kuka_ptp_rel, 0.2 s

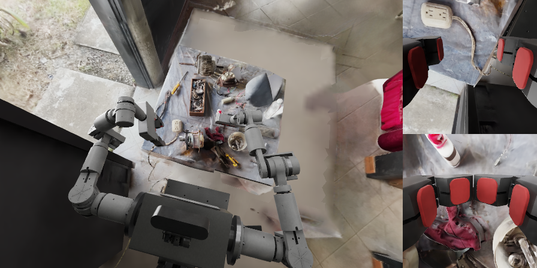R joints -3 109 83 14 8 55 15, 639 -87 41, 29 11 -95, 3 -99 -11, 1. L joints -153 -74 136 -106 -69 123 -3, 415 289 189, 3 -10 -99, -95 -31 0, 106. Camera 128 -36 1303, 30 7 -95, 23 -97 0

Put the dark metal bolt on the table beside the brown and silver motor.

R: PTP_REL {A1 -0.35, A2 -0.20, A3 1.91, A4 0.11, A5 -2.25, A6 -0.50, A7 0.36}
R: GRIP(0.0)
